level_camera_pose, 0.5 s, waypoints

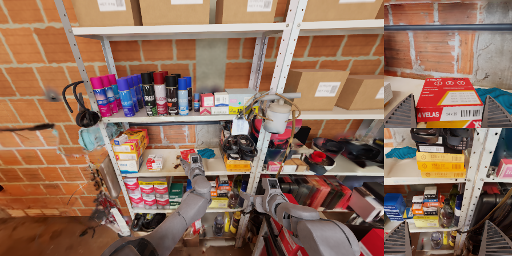R 294 610 470, 3 64 77, 100 -1 -3, 119. L -24 567 702, -18 24 95, 98 -1 18, 110. Base. Camera 676, -1 46 89, 100 2 0
R574653367503564577600499497119 L494642426482524595598499518110 B500500500

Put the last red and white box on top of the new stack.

L474638436494521598600494507099
